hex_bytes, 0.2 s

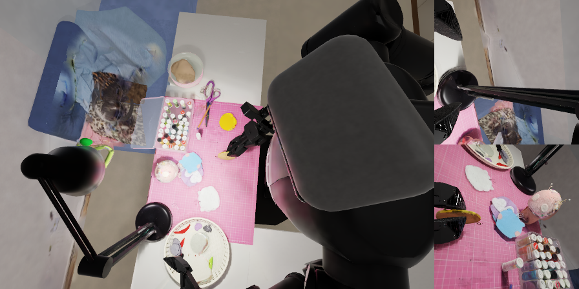R 48 807 122, -68 58 -46, -18 48 86, 9. L -176 644 -256, -76 58 29, 36 0 93, 92. Camera 882, 0 98 19, 100 0 0

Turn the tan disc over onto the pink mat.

8118047FA8047FACDEFFF800800800800800800000
